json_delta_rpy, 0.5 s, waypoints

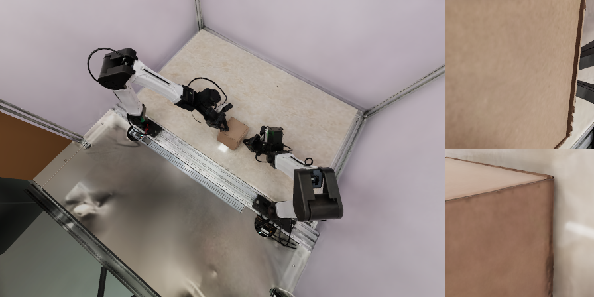R 213 -107 37, 5 78 -63, -2 -63 -78, 0. L 198 1 82, 7 -77 -64, 1 -64 77, 0. Camera -81 -171 819, 24 17 -96, 57 -82 0

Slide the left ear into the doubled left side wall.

{"right": {"position": {"x": -14.0, "y": 10.3, "z": 3.1}, "rotation": {"roll": 0.2, "pitch": -0.7, "yaw": -0.5}}, "left": {"position": {"x": -3.0, "y": 2.8, "z": -15.5}, "rotation": {"roll": 1.4, "pitch": 0.1, "yaw": -1.1}}}
